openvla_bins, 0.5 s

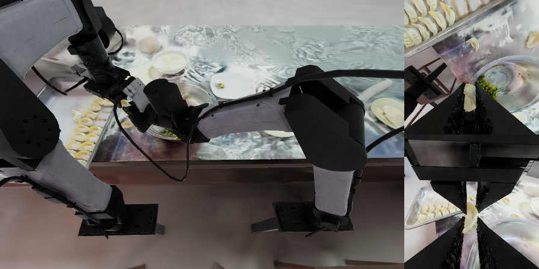R -221 -81 500, -86 -24 46, 47 -74 48, 22. L -247 -96 503, -2 55 83, 46 -74 50, 19. Camera 541, 1 -54 -84

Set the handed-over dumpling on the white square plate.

131 129 127 128 128 127 55 126 128 129 128 128 128 101
